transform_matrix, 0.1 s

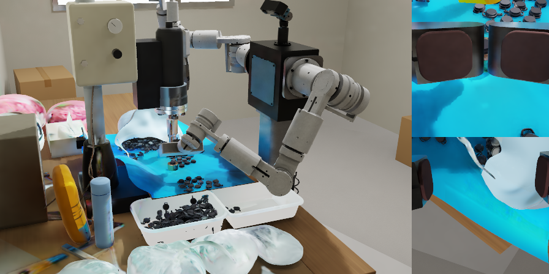R 341 -423 291, 1 3 -100, 67 -74 -1, 101. L 451 -72 91, -11 -88 -46, -99 15 -4, 1. Camera 945 1676 831, -32 -88 -34, -94 34 0
right matrix: 0.744 0.668 0.008 0.341 0.667 -0.744 0.026 -0.423 0.023 -0.014 -1.000 0.291; gripper: 0.101
left matrix: -0.101 -0.989 -0.113 0.451 -0.449 0.146 -0.881 -0.072 0.888 -0.038 -0.459 0.091; gripper: 0.001

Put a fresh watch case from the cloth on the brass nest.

right matrix: 0.744 0.669 0.008 0.341 0.668 -0.743 0.027 -0.422 0.024 -0.014 -1.000 0.291
left matrix: -0.101 -0.988 -0.113 0.451 -0.450 0.146 -0.881 -0.072 0.888 -0.038 -0.459 0.090; gripper: 0.040
